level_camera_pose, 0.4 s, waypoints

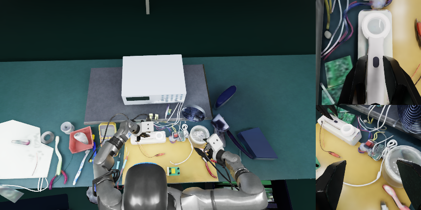R 201 880 219, -60 58 56, 74 14 65, 60. L -44 984 301, 56 83 3, 5 0 -100, 18. Camera 1067, 0 90 43, 100 0 0
R550720305440558556574514565060 L489746325556583503505500400018

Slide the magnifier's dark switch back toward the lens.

L489744325556583502505500400048
